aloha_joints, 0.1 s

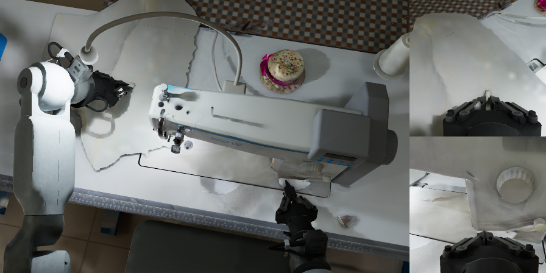R joints 80 -76 -158 119 6 -23 1, 371 -144 38, 80 21 -57, 26 -97 0, 0. L joints 47 -73 -41 -85 41 38 73, 545 281 47, 47 -35 -81, -60 -80 0, 10. Camera 120 10 1059, 31 6 -95, 18 -98 0
[0.824, -1.280, -0.708, -1.482, 0.718, 0.659, 1.269, 0.11, 1.398, -1.324, -2.761, 2.081, 0.110, -0.402, 0.022, 0.00]

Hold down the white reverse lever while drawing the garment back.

[0.877, -1.281, -0.722, -1.542, 0.713, 0.669, 1.278, 0.00, 1.398, -1.324, -2.760, 2.075, 0.109, -0.407, 0.024, 0.00]
